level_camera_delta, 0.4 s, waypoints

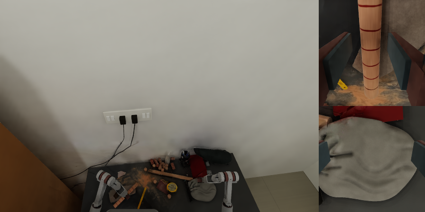R 345 1181 440, 1 96 29, 100 -2 2, 78. L -194 1221 366, 11 99 11, -72 0 69, 37. Camera 1275, 2 72 70, 100 -2 0

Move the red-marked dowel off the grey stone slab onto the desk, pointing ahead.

R500500500500500500500 L499512500500500501498
